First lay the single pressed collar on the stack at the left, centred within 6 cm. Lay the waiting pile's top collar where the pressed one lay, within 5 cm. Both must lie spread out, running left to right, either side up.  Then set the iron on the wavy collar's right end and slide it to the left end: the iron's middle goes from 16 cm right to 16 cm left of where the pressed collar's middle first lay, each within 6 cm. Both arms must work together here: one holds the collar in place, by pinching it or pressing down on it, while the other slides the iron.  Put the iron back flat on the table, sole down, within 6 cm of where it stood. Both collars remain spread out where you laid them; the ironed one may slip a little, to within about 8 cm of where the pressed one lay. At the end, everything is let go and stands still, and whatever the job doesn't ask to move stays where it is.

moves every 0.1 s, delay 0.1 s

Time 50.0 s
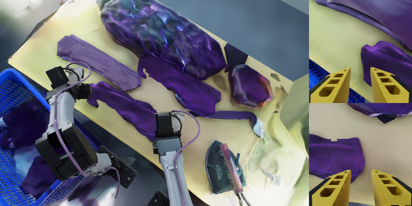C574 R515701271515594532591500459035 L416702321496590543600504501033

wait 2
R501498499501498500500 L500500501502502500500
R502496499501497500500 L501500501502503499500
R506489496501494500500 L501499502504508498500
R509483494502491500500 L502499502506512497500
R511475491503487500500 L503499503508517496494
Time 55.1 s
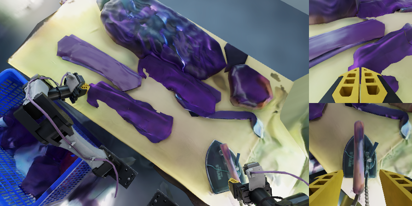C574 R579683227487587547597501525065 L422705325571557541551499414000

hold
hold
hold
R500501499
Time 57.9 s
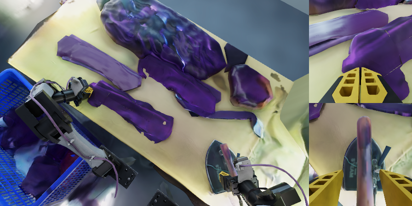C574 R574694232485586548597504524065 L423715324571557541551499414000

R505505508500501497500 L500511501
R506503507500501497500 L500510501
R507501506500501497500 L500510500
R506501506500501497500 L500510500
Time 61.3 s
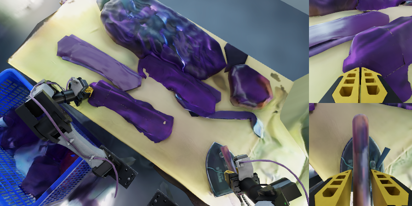C574 R575694230484591538597507525031 L423715325571555543552499415000

R469431531512497497490 L500509499498501502500
R474438529515499496490 L500509499498501502500
R478440523516501496490 L500509499498501502500
R475443523516502496490 L499509499498501502500
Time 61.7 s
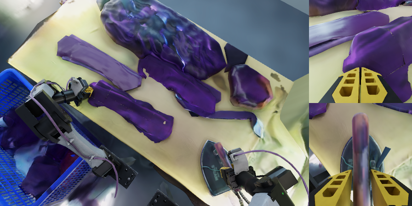C574 R569690235480592534595509531031 L423715325571555543552499415000

R468446528516501495490 L499509499498501502500
R459448535517498495490 L500509499498501502500
R464451530518499497490 L500509499498501503500
R464457529518500499490 L500509498498501503500
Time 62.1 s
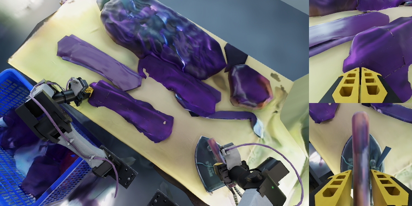C574 R559686241480593532593507537031 L423715325572555543552499415000

R463460529517501499490 L499509498498501503500
R460461532517500498490 L499509498498501503500
R467458530518501497490 L499509498498501503500
R468457532520501498490 L500509498498501503500
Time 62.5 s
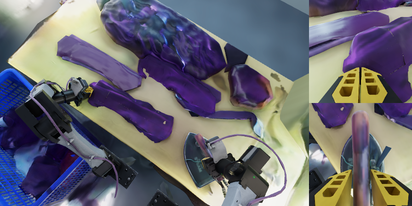C574 R550687245477593528591510541031 L423715325572555543552499415000

R469458534520502498490 L500509498498501503500
R464459537520501498490 L500509499498501503500
R471459534521501499490 L499509498498501503500
R470458535522501500490 L499509498498501503500
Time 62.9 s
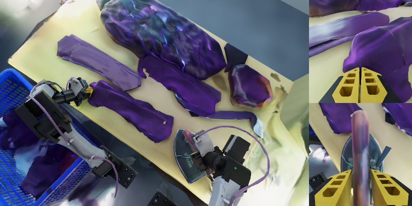C574 R539687250476594525588510546031 L423715325572554544552499415000

R469459536522501500490 L499509498497501503500
R465459540523501500490 L500509498497501503500
R471457537524501501490 L500509498497501503500
R470458539524501503490 L499510498498501503500
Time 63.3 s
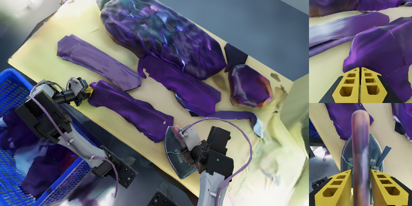C574 R529688254476594523586510550031 L423715325572554544552499415000

R469460541525501503490 L499509498498501503500
R467462544525501503490 L499509498498501503500
R470461543525501504490 L500509498498502503500
R474461543525502506490 L500510498497501503500
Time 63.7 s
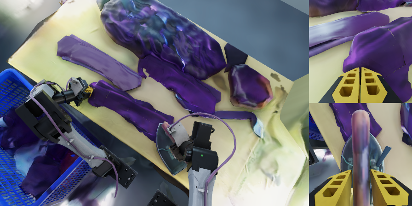C574 R520689258476594523584509554031 L423715325572554544552499415000

R480462544525503506490 L499509498497501503500
R481463544525503506490 L499509498498501503500
R482463544525502506490 L499509498498501503500
R483462543525501506490 L500509498498502503500
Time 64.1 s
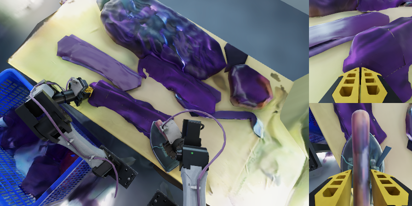C574 R514690260475594524583509554031 L423715325572554544552499415000

R485460542525502506490 L500509498498502503500
R486459542525502506490 L500509498497501503500
R486458542525502506490 L499510498497501503500
R486458542525501506490 L499509498497501503500
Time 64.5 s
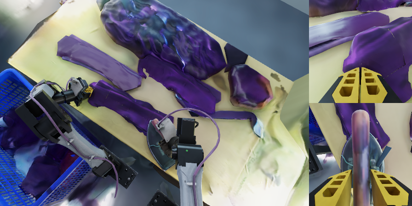C574 R511692262474594523583509555031 L423715325572554544552499415000

R486458543526501506490 L499509498498501503500
R489456542526502506490 L499509498498501503500
R491455541526502506490 L499509498498501503500
R493454540526502506490 L500509498497502503500
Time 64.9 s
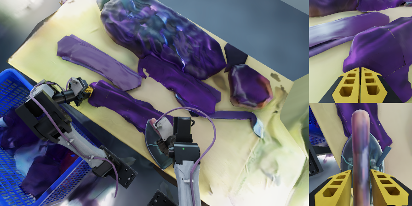C574 R509693263474594523583509556031 L423715325572554544552499415000

R493455539525502506490 L500509498497502503500
R493455538525502506490 L500509498498502503500
R493454538525502506490 L499509498497501503500
R493455538525501506490 L499509498497501503500
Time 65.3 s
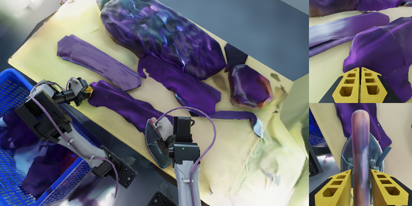C574 R509693263474594524583509555031 L423715325572554544552499415000

R493456536524500506490 L499509498497501503500
R494457533523499505490 L499509498498501503500
R495460530522499504490 L499509498498501503500
R497467526519499502490 L499510498497501503500
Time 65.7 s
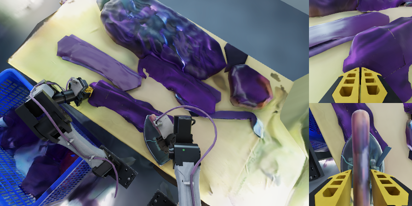C574 R508689266472591530584508554031 L423715325572554544552499415000

R499478522514499501490 L500509498497502503500
R501489518509500500490 L500509498498502503500
R502497514506500499490 L499509498498501503500
R501499511505500499490 L499509498497501503500
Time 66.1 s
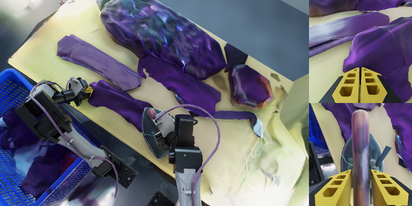C574 R507682270470587540583504555031 L423715325572554544552499415000

R501500510504500499490 L499509498497501503500
R502500509504500499490 L500509498497502503500
R502501507503500499490 L499510498497501503500
R501502505 L499509498498501503500
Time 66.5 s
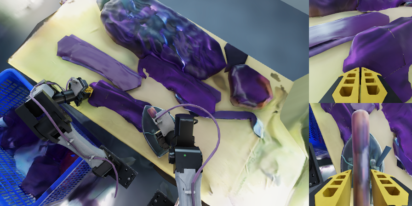C574 R507681272470585543583502555031 L423715325572554544552499415000

R501503503 L499509498498501503500
R501504501 L500509498497502503500
R501504501 L500509498497502503500
R501504501 L499509498497501503500
R501509501 L499509498497501503500
R501514501 L499509498497501503500
R501526501 L499509498497501503500
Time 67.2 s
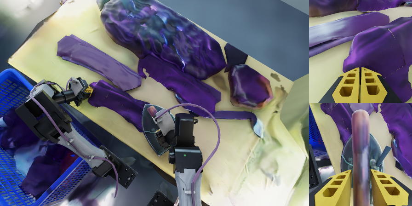C574 R507681273470585543583501555031 L423715325572554544552499415000

R501539500 L499510498497501503500
R501543498 L499509498497501503500
R500541498 L499509498497501503500
R500530500 L499510498497501503500
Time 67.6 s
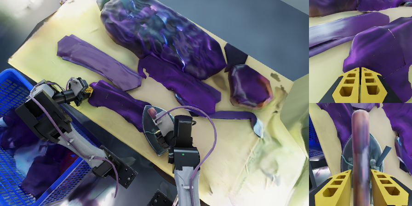C574 R507691272470586542583502555031 L423715325572554544552499415000

R501519503 L499509498497501503500
R496512506 L499509498497501503500
R491511507502500500490 L499509498497501503500
R479510511502500500490 L499510498497501503500
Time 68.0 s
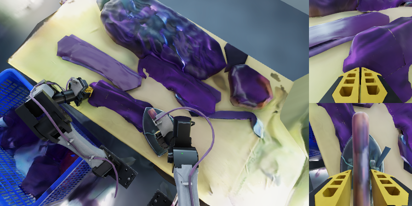C574 R507692273469585544583502555031 L423715325572554544552499415000

R468508516502500501490 L499510498497501503500
R474508513 L499509498497501503500
R473505517502502502490 L499509498497501503500
R472501521502504502490 L499509498497501503500
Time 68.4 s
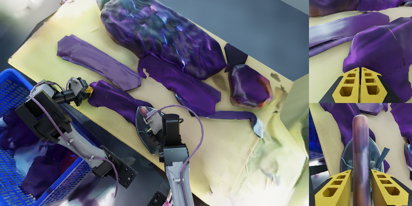C574 R498693276467583545581500558031 L423715325572554544552499415000

R474500521502504502490 L499509498497501503500
R466496524504503504490 L499509498498501503500
R461494527506503506490 L499509498497501503500
R468494525505504505490 L499509497497501503500
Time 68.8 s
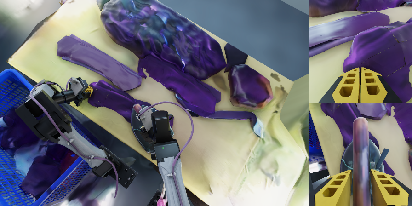C574 R491694279468583546582500558031 L423715325572554544553500415000

R466492528506504505490 L498509497497501503500
R464491530507504505490 L498509497497501503500
R471491528507505504490 L499509497497501503500
R467490531508504504490 L499509497497501503500
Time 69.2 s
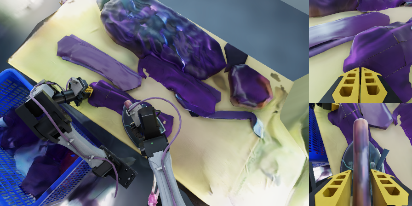C574 R480693284465581547581502558031 L423715325572554544553500415000

R465490533507505503490 L499509497497501503500
R471490531507505503490 L499509497497501503500
R467491533507505502490 L499509497497501503500
R466492533506505501490 L499509497497501503500
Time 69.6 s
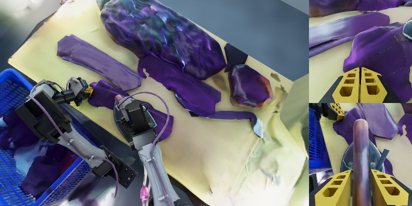C574 R471693290463579548581502559031 L422715325572554544553500415000

R472493530506506501490 L499509497497501503500
R470494530505505501490 L499509497497501503500
R471495528504505500490 L499509497497501503500
R474495528504506499490 L499509497497501503500
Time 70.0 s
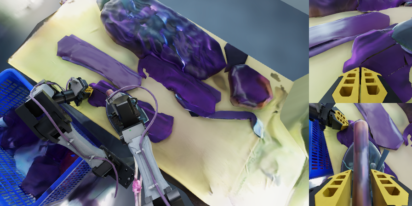C574 R461692296462578549581503559031 L422715325571554544553500415000

R473495526505505500490 L499510496496501503500
R470493523506503501490 L500510495496502503500
R469491522507502503490 L500511494495502503500
R468490521508501504490 L501511494495502503500
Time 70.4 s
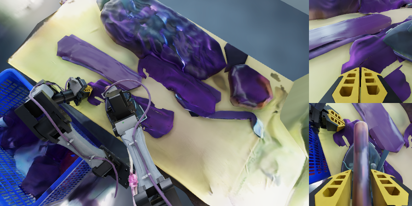C574 R458694301467581548584501555031 L421714326571552547554502416000

R467490519509500504490 L502512493494503503500
R467489518509500503490 L503512493494503503500
R466489517509499503490 L504513492493503503500
R466489516509498503490 L505513492493503503500
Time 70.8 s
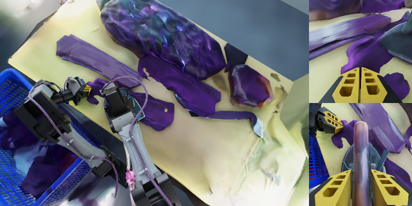C574 R456694303468581549584502554031 L421714327571552548555503416000

R471491514508499503490 L505514491493503503500
R481492512506501501490 L505514492493503503500
R490493511506502500490 L505513492493503503500
R496492512506503499490 L505513492493503503500
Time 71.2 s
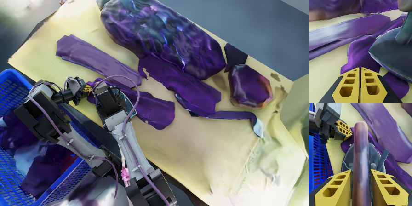C574 R447694305462579549582504558031 L421714327571552548555503416000

R499492511506504498490 L505513492493503503500
R500492511506504498490 L505513492493503503500
R500491511506504498490 L505513492493503503500
R500491511506504498490 L505513492493503503500
R500491511506504499490 L505513492493503503500
R501492510505504499490 L505513492493503503500
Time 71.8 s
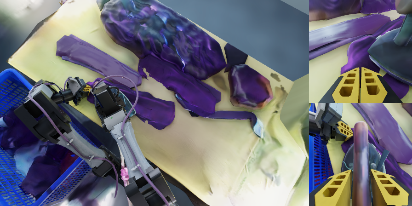C574 R446694305462578549581503558031 L421714327571552548555503416000

R502492509505504499490 L505513492493503503500
R502492510505503499490 L505513492493503503500
R503492509504503500490 L505513492493503503500
R503492509504503500490 L505513492493503503500
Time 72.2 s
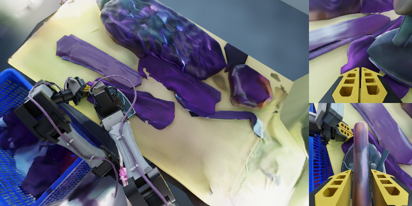C574 R446694305463578550582502557031 L421714327571552548555503416000

R503493508504502500490 L505513492493503503500
R502493507504502501490 L505513492493503503500
R501494506503501501490 L505513492493503503500
R500494505503500501490 L505513492493503503500
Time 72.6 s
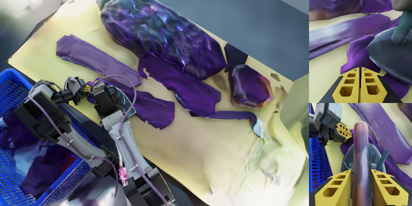C574 R446693306465578551583501556031 L421714327571552548555503416000

R499494505503500501490 L505513492493503503500
R499494504503500501490 L505513492493503503500
R498497504503500502490 L505513492493503503500
R498500504503500502490 L505513492493503503500
R498502504503500502490 L505513492493503503500
R498505504503500502490 L505513492493503503500
R498508504503500502490 L505513492493503503500
R498510504503500502490 L505513492493503503500
R498509504503500502490 L505513492493503503500
R498509504503500502490 L505513492493503503500
R498509504503500502490 L505513492493503503500
R498509504503500502490 L505513492493503503500
R498509504503500502490 L505513492493503503500
R498509504503500502490 L505513492493503503500
R498507504503500502490 L505513492493503503500
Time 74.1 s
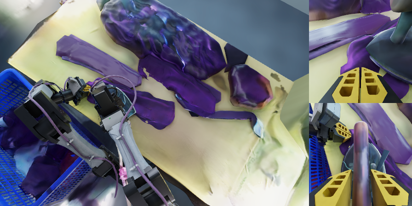C574 R446694306465578552583501556031 L421714327571552548555503416000

R498507503 L505513492493503503500
R499506503 L505513492493503503500
R499506501 L505513492493503503500
R500506500 L505513491493503503500
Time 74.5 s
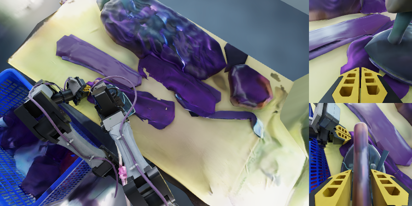C574 R446694307464576554584501555031 L421714327571552548555503416000

R500505500 L505513492493503503500
R500505500 L505513492493503503500
R500505499 L505513492493503503500
R501500499 L505513492493503503500
R502495499 L505513492493503503500
R503482497 L505513492493503503500
R505469497 L505513492493503503500
R509455494 L505513492493503503500
R514442491 L505513491493503503500
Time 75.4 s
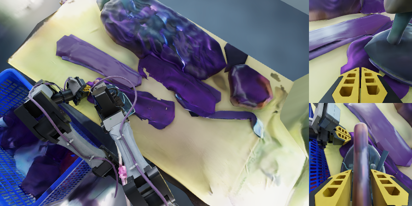C574 R446694307464576554583501555031 L421714327571552548555503416000

R515437491 L505513492493503503500
R523429487 L505513492493503503500
R519429490504499502490 L505513492493503503500
R515430493506499504490 L505513492493503503500
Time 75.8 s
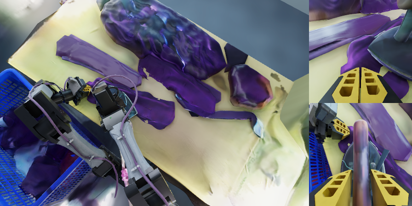C574 R449693304467581548583501555031 L421714327571552548555503416000

R517422493508499506490 L505512492493503503500
R509421496511498507490 L505512492494503503500
R504422497511498508490 L505512492494503503500
R500425499512498509490 L505512492494503503500
